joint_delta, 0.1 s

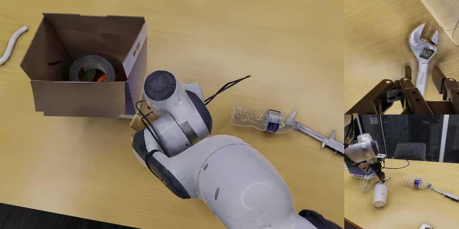R joints 18 25 10 -117 -24 147 68, 556 282 13, 16 -6 -99, 36 93 0, 37. Camera 219 216 989, 33 7 -94, 21 -98 0

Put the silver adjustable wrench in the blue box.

R500500500500500500500496
